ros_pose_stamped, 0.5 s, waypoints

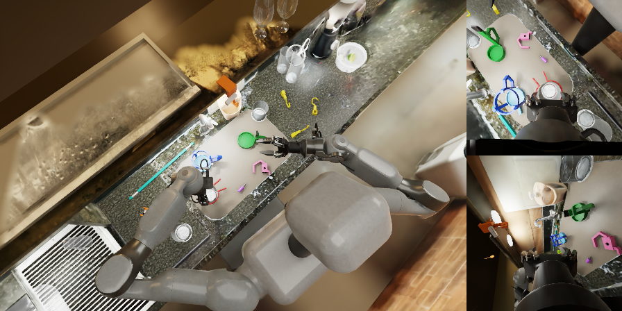R 345 -173 216, 67 70 -27, -34 -3 -94, 85. L 343 109 93, -10 -15 -98, -81 58 -1, 77. Camera 132 133 1272, 23 -18 -96, -62 -79 0
right_pose: {position: {x: 0.3445, y: -0.1731, z: 0.2162}, orientation: {x: -0.699, y: 0.379, z: -0.161, w: 0.584}}
right_gripper: {position: 0.0854}
left_pose: {position: {x: 0.3434, y: 0.1091, z: 0.0932}, orientation: {x: 0.456, y: -0.886, z: 0.043, w: 0.076}}
left_gripper: {position: 0.0775}

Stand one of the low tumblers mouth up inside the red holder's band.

right_pose: {position: {x: 0.3447, y: -0.1732, z: 0.2162}, orientation: {x: -0.700, y: 0.379, z: -0.161, w: 0.584}}
right_gripper: {position: 0.0818}
left_pose: {position: {x: 0.3436, y: 0.1076, z: 0.0892}, orientation: {x: 0.453, y: -0.887, z: 0.045, w: 0.077}}
left_gripper: {position: 0.0421}
